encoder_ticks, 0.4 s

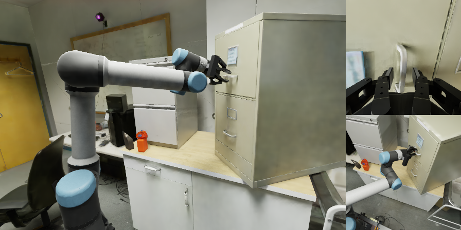R joints -217 -82 91 -170 -86 88, 661 -311 539, 79 -52 -34, -29 18 -94, 34. Camera -228 -553 563, 81 53 -23, 54 -84 -6
-423,1120,3088,117,1067,3055,34

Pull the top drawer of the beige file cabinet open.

-423,1119,3088,118,1067,3055,21
